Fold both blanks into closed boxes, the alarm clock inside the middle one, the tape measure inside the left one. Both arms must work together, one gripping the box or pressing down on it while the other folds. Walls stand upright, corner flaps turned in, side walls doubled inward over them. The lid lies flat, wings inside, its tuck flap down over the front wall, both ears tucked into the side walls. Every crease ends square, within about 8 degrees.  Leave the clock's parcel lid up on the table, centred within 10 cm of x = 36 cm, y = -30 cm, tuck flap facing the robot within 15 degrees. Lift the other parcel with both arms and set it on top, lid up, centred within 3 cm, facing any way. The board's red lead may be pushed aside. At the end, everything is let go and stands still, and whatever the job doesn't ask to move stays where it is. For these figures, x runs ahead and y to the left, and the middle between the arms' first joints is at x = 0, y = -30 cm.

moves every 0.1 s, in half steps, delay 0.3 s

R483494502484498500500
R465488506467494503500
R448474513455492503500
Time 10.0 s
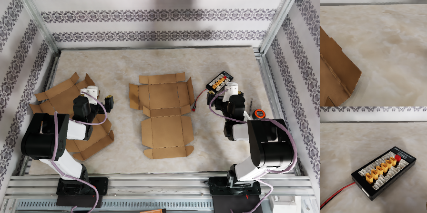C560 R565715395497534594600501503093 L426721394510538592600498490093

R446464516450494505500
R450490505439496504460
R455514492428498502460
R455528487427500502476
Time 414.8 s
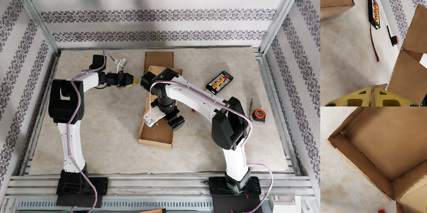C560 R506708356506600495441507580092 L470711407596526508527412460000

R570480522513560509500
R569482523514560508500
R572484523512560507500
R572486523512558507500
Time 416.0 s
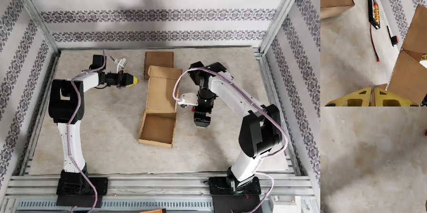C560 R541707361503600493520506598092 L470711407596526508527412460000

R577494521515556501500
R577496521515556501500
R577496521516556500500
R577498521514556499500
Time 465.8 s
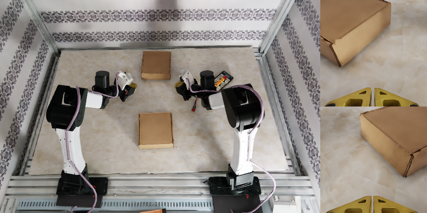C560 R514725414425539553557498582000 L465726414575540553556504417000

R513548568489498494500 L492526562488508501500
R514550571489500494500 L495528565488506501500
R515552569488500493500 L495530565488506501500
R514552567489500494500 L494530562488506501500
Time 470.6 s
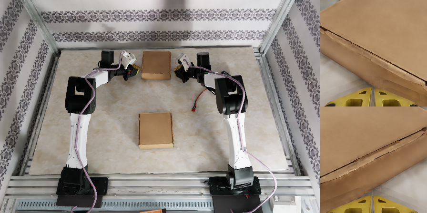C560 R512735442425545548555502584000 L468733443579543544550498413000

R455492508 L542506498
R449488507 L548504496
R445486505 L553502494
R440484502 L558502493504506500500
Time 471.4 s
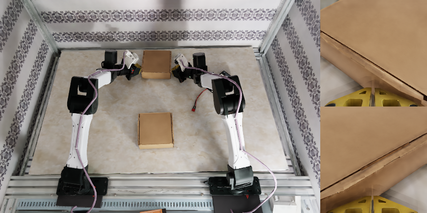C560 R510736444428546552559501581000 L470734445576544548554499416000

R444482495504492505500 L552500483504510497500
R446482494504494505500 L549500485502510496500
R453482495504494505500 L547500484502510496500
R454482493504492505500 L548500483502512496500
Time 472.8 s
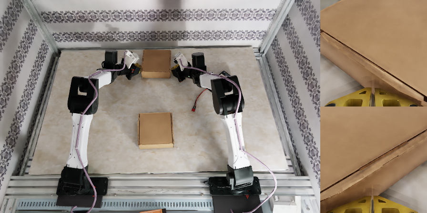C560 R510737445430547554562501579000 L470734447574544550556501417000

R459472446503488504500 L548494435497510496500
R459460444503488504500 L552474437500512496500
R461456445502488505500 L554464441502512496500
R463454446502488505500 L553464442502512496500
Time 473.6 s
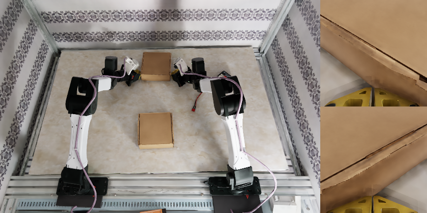C560 R510739438430547554562500579000 L470738439573545551557500418000

R461450459504488505500 L551462452504512497500
R460450460503488506500 L550462457505512496500
R460452469503488506500 L552464467505512496500
R458452477503488506500 L552464471503512495500
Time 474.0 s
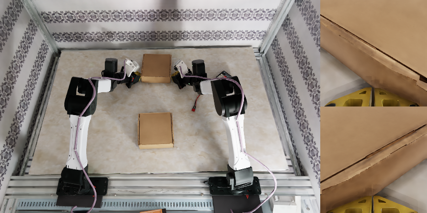C560 R510739435431547555562500579000 L470738436573546550557500418000

R459452478503486506500 L551466473502512496500
R459452478503486506500 L551464473502512496500
R459452478503486506500 L551464473502512496500
R459452478503486506500 L551464473504512497500
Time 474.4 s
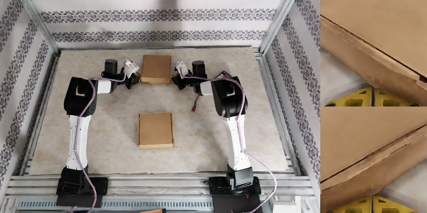C560 R510739434431547555562500578000 L470738435573545551557500418000

R459452478503486506500 L551464473504512497500
R459452478503486506500 L551464473502512496500
R459452478503486506500 L551464473502512496500
R459452478503486506500 L551464473502512496500
R461446463503486506500 L552460458502512496500
R462440448503486506500 L552452441504512497500
R464440428503486506500 L550452423502512496500
R464440424505486507500 L551452418505512496500
R463438426510486507500 L550450420507510495500
R464438428511486508500 L550450423510510494500
R463436433511486508500 L550450427510510494500
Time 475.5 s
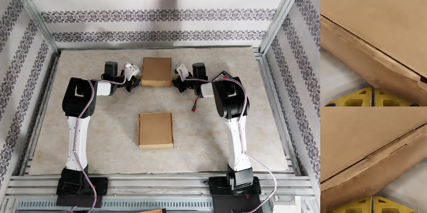C560 R511739429431549553562502579000 L470738429573547550557499418000

R464436440511486508500 L548448435510510494500
R461436450510486510500 L548448444510510494500
R460436456512486511500 L547448450510512494500
R460434460512486511500 L546446457510512494500
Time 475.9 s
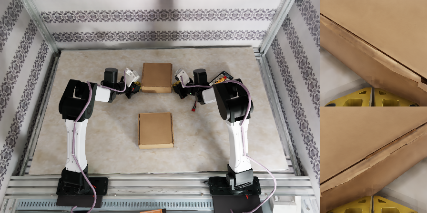C560 R512739418431550552561502579000 L471738419572548550558498418000

R459434462512486511500 L545446458511512492500
R461434463512486511500 L545446458513512493500
R460434465512484511500 L544446460513512493500
R461434468513484509500 L545446463513512493500
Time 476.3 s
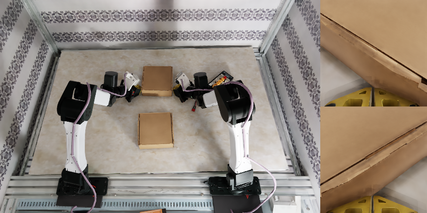C560 R512739414431550552562502579000 L471738414572548550558497419000

R460434474513486509500 L545446472513512493500
R460434481515486510500 L545446476513512493500
R460434485514486512500 L544446481513512493500
R460434485514484512500 L544446481513512493500
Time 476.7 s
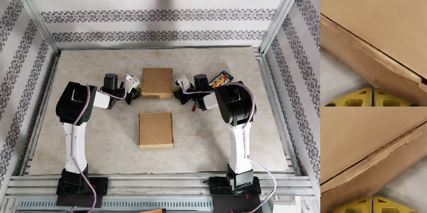C560 R512739412431551552561503579000 L471738412572548550558497419000

R460434485514486512500 L544446481513512493500
R460434485514486512500 L544446481513512493500
R460434485514486512500 L544446481513512493500
R460434485514484512500 L544446481513512493500
R458434485514484512500 L544446481513512493500
R458434485514484512500 L544446481513512493500
R460434465514484512500 L545446458513512493500
R462434443514482512500 L546446439513510493500
R464434431514482512500 L547446425513510493500
R464434431514482512500 L546446427513510493500
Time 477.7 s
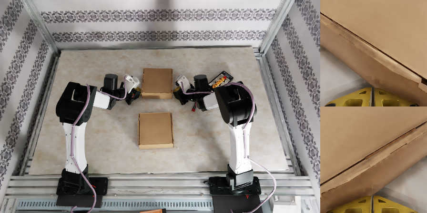C560 R512739411431551552562502579000 L471738411572548550558498419000

R463432437514482512500 L545446433513508493500
R463432442514482512500 L543446437514508491500
R460432456516482513500 L542444452514510491500
R461432463516482513500 L541444458514510491500
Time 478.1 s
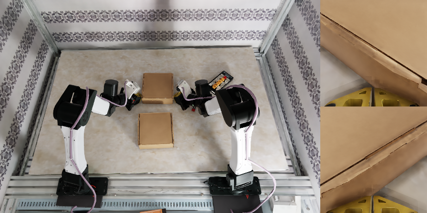C560 R513739403431551551561503580000 L472738402571549550559498419000

R460432465518484514500 L541444461515512490500
R461432463518484514500 L541444458515512490500
R461432470518484514500 L540444467516512491500
R461432475516484513500 L541444470516512491500
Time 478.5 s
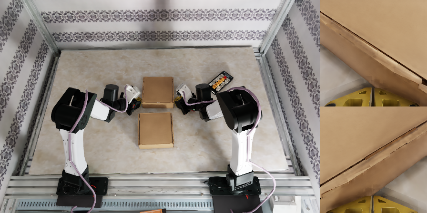C560 R513739397430552550560503580000 L472738396570550551560497420000

R461432475516484513500 L541444470516512491500
R461432470516484513500 L540444467515512490500
R461432470518484514500 L539444464515512490500
R461432475518484514500 L539444469515514490500
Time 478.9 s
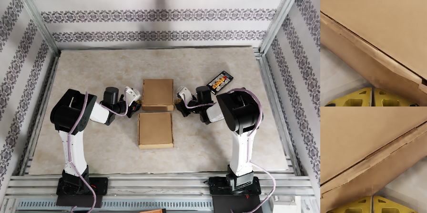C560 R513739394431552550560503580000 L472738393569550552561498421000

R461432484518484514500 L540444476515514490500
R461430488518484514500 L541444483515514490500
R460432490518484514500 L540444485516514491500
R460430490518484514500 L541444483515514490500
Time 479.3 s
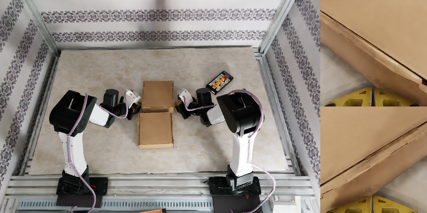C560 R513739392431552549560503580000 L473738391569550552561498421000

R462430491518484514500 L541444483515514490500
R460430490518484514500 L540444485515514490500
R460432490518484514500 L541444483515514490500
R462432491518484514500 L541444483515514490500
R462432491518484514500 L541444483516514491500
R460430490518484514500 L541444483515514490500
R487444495516484513500 L514450491515512490500
R512456499516486513500 L489456499515512490500
R530454500516486513500 L472452501515512490500
R547454505517488511500 L456450506515510492500
R564448507514494508500 L445442505516506495500
R575438508514498503500 L441436500516504500500
R556438471512482502500 L453438466513518500540
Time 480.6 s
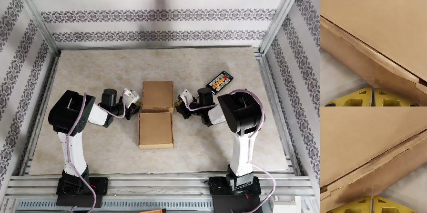C560 R514737391425548546554505584000 L471737391574547549557495418000

R533446434508466502500 L464450428508530502540
R520470429503468499500 L477472424503530504540
R510484417498464499500 L487488409499534502540
R509488412498462499500 L493492399499538502537
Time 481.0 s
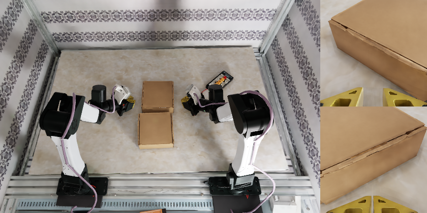C560 R521730392422543545551501586000 L464729392576542549555499416027

R511486420498468499500 L492494405499534502518
R513480416500466500500 L490488400499536502500
R513480412500464500500 L489486394500540500500
R515482426500472500500 L488490408499532502500
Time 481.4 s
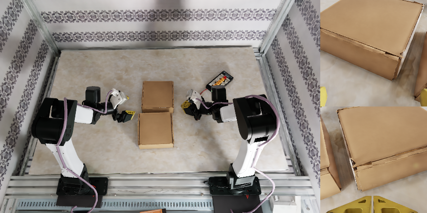C560 R520728381414542529533501594000 L462727382583541536540499408082

R514478428499472502500 L488486408500532500500
R511476433501472503500 L488484412500530500500
R510472439501474503500 L489480419501528498500
R509468446503478504500 L489476431501526498500
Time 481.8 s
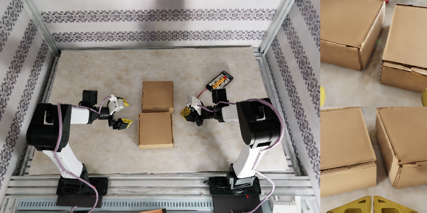C560 R519727371411543514516500599000 L461725371588541522524500403083

R509468450501480503500 L490476438501522498500
R508470455501484503500 L492476443501518498500
R508472464501486503500 L492478448499514497500
R507472465499488502500 L492478455499512497500
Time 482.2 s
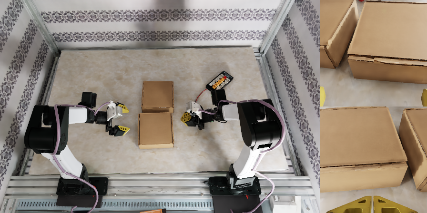C560 R519726363410543502502499600000 L460725362590542509510502400083

R506472467498490504500 L492476460499510497500
R505472469498490504500 L492476464499508497500
R508476477498498504500 L493480471497502496500
R509478487496504503500 L495484479496498498500
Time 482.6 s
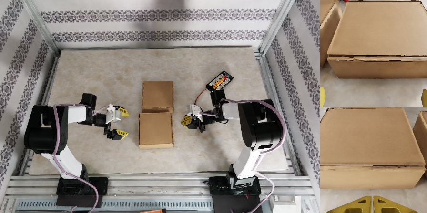C560 R519726360410543497496499600000 L460725357591542504503502400083

R509478491496506503500 L495482484
R509480491496506503500 L495484484
R508482489496504503500 L495484484
R509482487495504502500 L495486484
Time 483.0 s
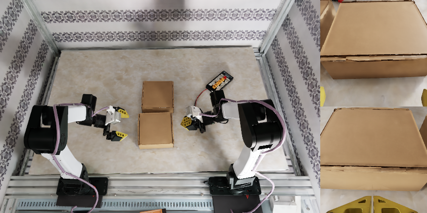C560 R519726358410543495493499600000 L460725356591542502501502400083

R510482485495504502500 L496486482
R510482485495504502500 L495486484
R508486489495504502500 L496490482495496497500
R507494488492502502500 L495496484492498498500
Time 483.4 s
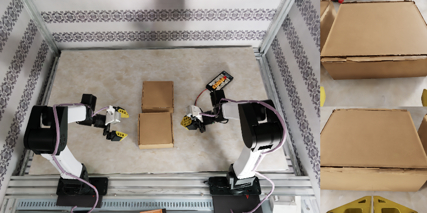C560 R519725358410543495494498600000 L460724356591542502501503400083

R506500489490502502500 L499500486492498498500
R506502494493502501500 L500500491494500499500
R505502498 L501500494
hold
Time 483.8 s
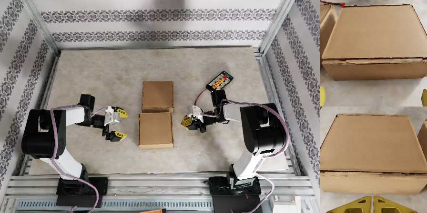C560 R519723357409542496494498600000 L459723355591542503502503400083

hold
hold
hold
R489526494 L514524494500500500500
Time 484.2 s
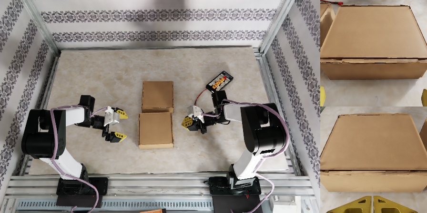C560 R520723356409542495495500600000 L459723354591541502502500400083

R480552487498500499500 L530550487497502501500
R477558488 L533554488
R469558499503498499500 L539552503
R463550510507496499500 L539550516508498502500
R469536515510498498500 L530540521508498502500
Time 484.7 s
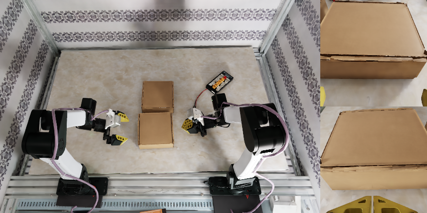C560 R519727354409542495496504600000 L461726350591541501502497400083

R469520515510498498500 L527524526510498503500
R468508517510498498500 L525510529512498504500
R466504518509496496500 L529506527511502506500
R466504516509494496500 L528504524509504505500
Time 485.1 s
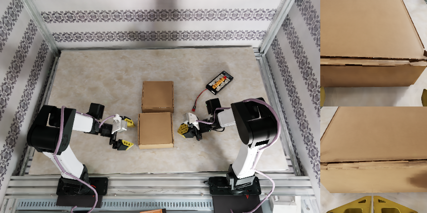C560 R515733352409541493494505600000 L467731348592540498501494400083

R471504521509496496500 L524504527511504506500
R472504526511496497500 L521502532512504504500
R472504523511494497500 L525502529512504504500
R468502521511492497500 L528502524511506501500
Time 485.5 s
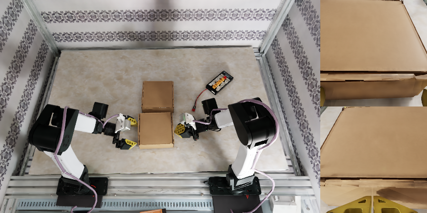C560 R512732352409540490491505599000 L470731348592540496498494400083

R467502519511492497500 L532500517509508500500
R469500520513492498500 L529498518512508499500
R470498518514494499500 L525498520512506499500
R470498518514492499500 L525498518512506499500
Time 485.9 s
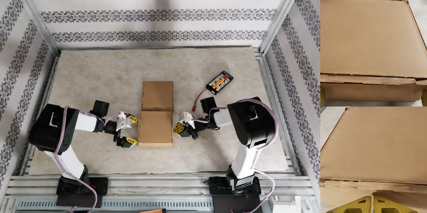C560 R511732353409541490492507599000 L470731350591542498500495400083

R468498517516492500500 L525498518512508499500
R468498517516492500500 L525498518512508499500
R468498517516492500500 L525498518512508499500
R468498517515492501500 L525498518512508499500
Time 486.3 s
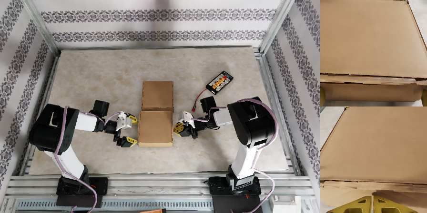C560 R511732353410541489492507599000 L470731351591542498500495400083

R469498515516492500500 L525498518512508499500
R469498515516492500500 L525498518512508499500
R468498517516492500500 L525498518512508499500
R469482515518492500500 L526482516513508498500
R468466513518492500500 L526466514514508499500
R468454510518492500500 L527454510514508499500
R467442507517492502500 L528442508515508497500
R468428505517490507500 L528430508514508494500
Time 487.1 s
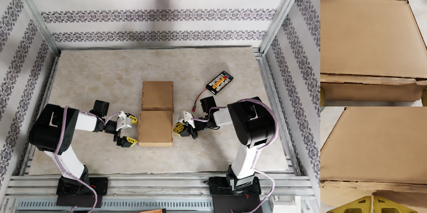C560 R511732353410542490492507599000 L470731351591542498500495400083

R468418505516490508500 L528422508514508491500
R467410503515490510500 L528416508514510491500
R468406501515490510500 L527410505512510490500
R467404498513488509500 L528408503511510492500
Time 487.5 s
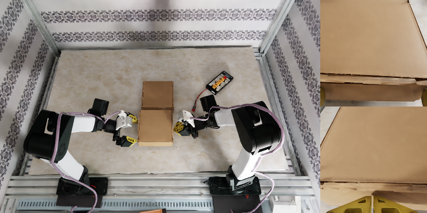C560 R511728352411545491493507600000 L470726350589545499501495400083

R465402497513488509500 L527408501511510492500
R467426498510486510500 L527432501508510493500
R467450498510486510500 L528456503508510493500
R467466498510486510500 L528472503508510493500
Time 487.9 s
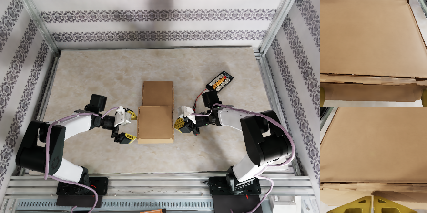C560 R511718352411546492494506600000 L471716350590544499501496400083

R466468500514486512500 L527474505511512492500
R466466504516486513500 L527472510514510491500
R466466504516486513500 L527472510515510490500
R466466504516488513500 L527472512515512490500
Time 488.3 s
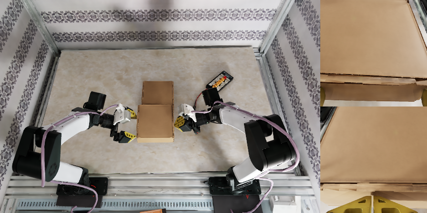C560 R511715351412546491495508600000 L471713349589545499502494400083

R465466506516488513500 L527472510515512490500
R465466506516486513500 L528472511515512490500
R465466506518486514500 L527470512515510490500
R469456533516488513500 L527460539515510490500
R472446560516490513500 L524450565514508491500
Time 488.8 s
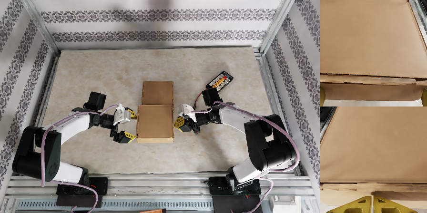C560 R511715351412547491495508599000 L471713348589545498502493400083

R473446585516490513500 L526452591515508490500
R472456591518488514500 L527462598516510491500
R472472582514486512500 L528478592515510490500
R472482578511486513500 L530484589513512489500
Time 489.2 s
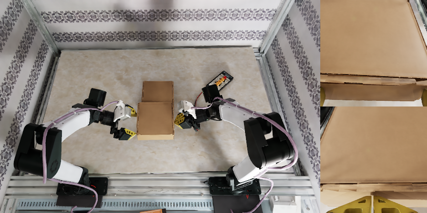C560 R511712359412547493497508600000 L471710355589546500503493400083

R472482578513486514500 L532486589513512489500
R471482580512486516500 L532484592516512488500
R472480578512486516500 L532484592514512487500
R470482577509486516500 L532484589514512487500
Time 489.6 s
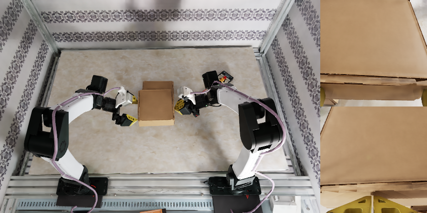C560 R512712373412548495498507600000 L471710369588547500504493400083

R469486570509486516500 L532488585511512488500
R468490564508486515500 L533492579511512488500
R468502551506486514500 L533502565511512488500
R467508541506486514500 L532512555510512490500
